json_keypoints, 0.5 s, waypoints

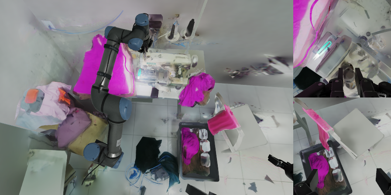R 378 -536 409, 47 1 -88, -1 -100 -1, 88. L 779 420 369, 10 -1 -100, 86 -51 9, 20. Camera 100 116 1325, 34 14 -93, 39 -92 0
{"right": {"points": [321.7, -536.9, 515.2, 378.8, -482.2, 410.1, 377.8, -589.8, 408.7]}, "left": {"points": [767.8, 421.0, 488.4, 796.5, 409.5, 370.7, 762.1, 430.1, 367.2]}}

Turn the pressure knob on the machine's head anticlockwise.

{"left": {"points": [767.9, 422.0, 485.1, 799.4, 424.7, 367.6, 759.9, 416.0, 363.8]}}
